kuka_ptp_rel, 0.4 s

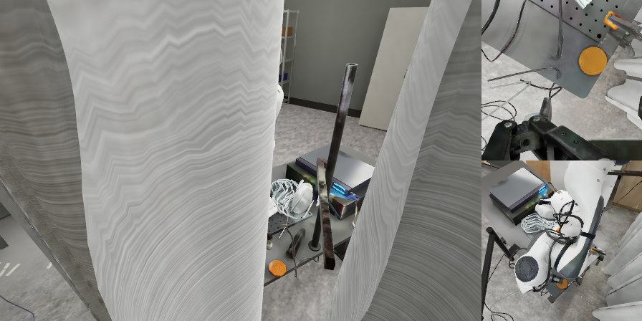R joints -87 -28 21 -155 12 116 -17, 134 -285 234, -7 20 -98, 86 51 4, 87. Camera 391 693 805, -41 -75 -52, -88 48 0

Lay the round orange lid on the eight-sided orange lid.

PTP_REL {A1 0.99, A2 12.46, A3 5.62, A4 -5.96, A5 1.80, A6 18.94, A7 3.40}
GRIP(87.5)
